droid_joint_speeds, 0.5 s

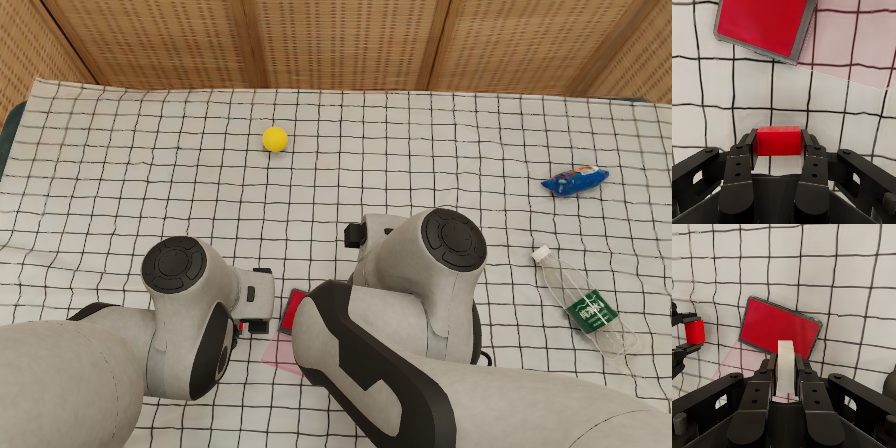R joints 22 0 7 -150 35 153 -50, 387 -17 124, -1 29 -96, 4 -96 -29, 14. L joints -24 9 11 -158 -9 166 40, 383 171 40, 1 -1 -100, -100 -1 -1, 35. Camera 231 -1 870, 37 1 -93, 3 -100 0

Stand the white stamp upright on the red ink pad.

[-0.01, 0.00, 0.01, 0.00, 0.00, 0.01, 0.00, 0.99, 0.01, 0.03, -0.02, 0.00, -0.03, 0.03, 0.03, 0.80]
